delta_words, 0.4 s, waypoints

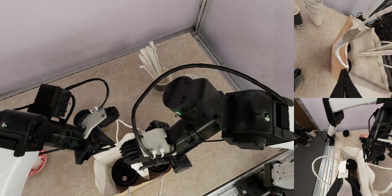R -12 415 44, -73 55 -41, -42 12 90, 5. L -97 515 107, 73 68 -3, 37 -43 -82, 2. Camera 762, 0 90 44, 100 0 0

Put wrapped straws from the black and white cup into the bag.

R left 20 down 101 near 6 tipaway 3 tipright 10 close 2 L right 0 tipaway 0 close 2
